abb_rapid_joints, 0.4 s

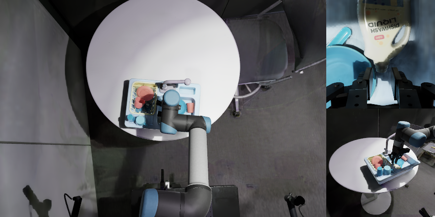R joints -188 -63 98 -125 -87 -173, 633 52 79, 2 4 -100, 26 96 5, 23. Camera 413 88 1475, 15 -1 -99, -5 -100 0
MoveAbsJ [-188.5,-63.1,97.6,-125.4,-87.3,-173.2], vmax, fine, tool0;
g_MoveTo 22.5;

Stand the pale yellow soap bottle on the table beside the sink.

MoveAbsJ [-188.5,-62.7,98.0,-126.0,-87.2,-173.2], vmax, fine, tool0;
g_MoveTo 22.9;
